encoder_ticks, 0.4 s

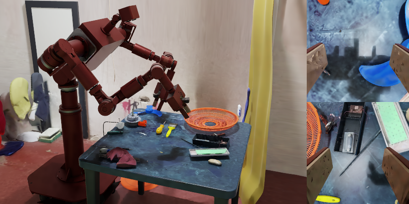R joints -7 94 72 -89 9 92 18, 584 -132 191, 52 19 -83, 11 -98 -16, 50. L joints -20 73 -10 -91 -87 83 66, 317 164 87, -31 -26 -92, -68 73 2, 62. Camera 960 -1679 830, -32 88 -34, 94 34 0
1970,3116,2867,1039,2145,3089,2257,50,1822,2877,1939,1013,1056,2998,2804,62

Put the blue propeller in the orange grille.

1970,3116,2867,1039,2145,3089,2257,50,1827,2810,1967,919,1014,3055,3021,62
